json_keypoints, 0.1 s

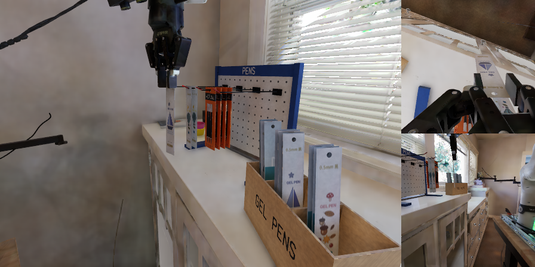R 452 -42 250, -5 -2 -100, -1 100 -2, 33. Camera 163 -463 272, 66 70 -27, 73 -68 0
{"arm": {"points": [458.3, -39.4, 369.9, 452.4, -68.3, 250.6, 451.7, -15.2, 249.6]}}

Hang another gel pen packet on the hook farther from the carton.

{"arm": {"points": [473.1, -6.5, 362.8, 468.0, -27.2, 243.2, 471.9, 11.2, 242.6]}}
